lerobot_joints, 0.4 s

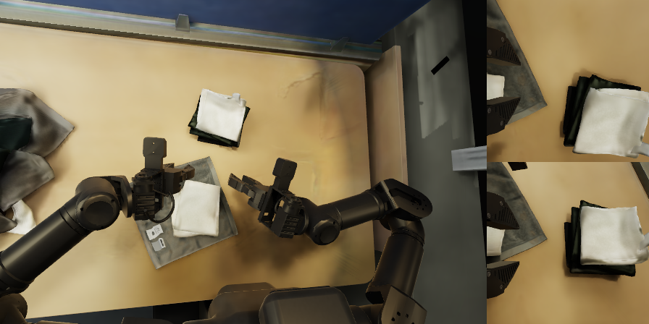R joints -70 -43 92 -143 -131 -24 -79, 335 7 153, 38 30 -87, -11 -92 -37, 43. L joints -55 80 -59 -130 145 39 55, 368 183 142, 26 -30 -92, -12 -95 27, 42. Camera 306 215 1018, 9 -25 -96, -2 -97 25
{"right_j1.pos": -70.2, "right_j2.pos": -43.2, "right_j3.pos": 91.6, "right_j4.pos": -143.5, "right_j5.pos": -131.0, "right_j6.pos": -24.5, "right_j7.pos": -79.1, "right_grip.pos": 40, "left_j1.pos": -54.8, "left_j2.pos": 80.1, "left_j3.pos": -58.9, "left_j4.pos": -130.0, "left_j5.pos": 144.9, "left_j6.pos": 39.2, "left_j7.pos": 55.5, "left_grip.pos": 39}

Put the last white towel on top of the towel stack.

{"right_j1.pos": -68.6, "right_j2.pos": -40.6, "right_j3.pos": 100.7, "right_j4.pos": -147.8, "right_j5.pos": -121.8, "right_j6.pos": -30.5, "right_j7.pos": -80.1, "right_grip.pos": 40, "left_j1.pos": -49.0, "left_j2.pos": 94.6, "left_j3.pos": -62.5, "left_j4.pos": -145.3, "left_j5.pos": 137.1, "left_j6.pos": 27.4, "left_j7.pos": 47.6, "left_grip.pos": 40}
